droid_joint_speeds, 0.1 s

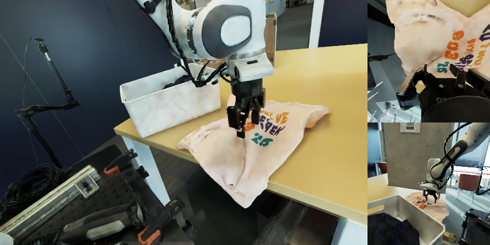R joints -13 40 6 -104 -7 144 79, 640 -81 52, 0 0 -100, 99 14 0, 74. Camera 290 -368 356, 41 77 -49, 80 -56 -22

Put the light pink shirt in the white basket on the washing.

[0.01, 0.11, -0.01, 0.04, -0.01, 0.08, 0.01, 0.17]
